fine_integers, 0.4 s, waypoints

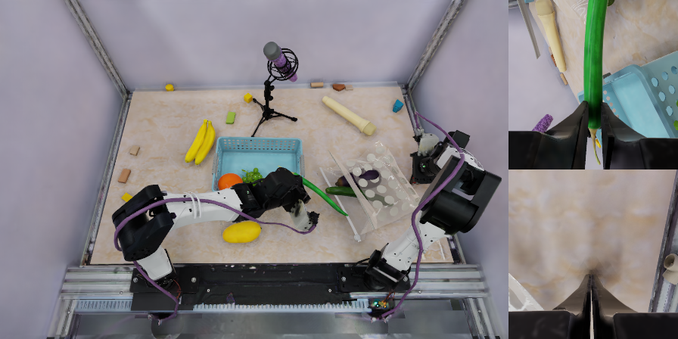R 317 -494 18, 41 2 -91, 1 -100 -1, 0. L 260 -93 134, 42 -69 -59, -36 47 -81, 13. Camera -159 13 964, 48 3 -87, 0 -100 -3
31679,-49447,1774,-30593,-138,-6496,0,26016,-9338,13392,-7913,24952,-12980,1278

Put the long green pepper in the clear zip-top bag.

31661,-49459,1770,-30603,-127,-6491,0,26812,-19132,10627,-7951,25331,-12989,0
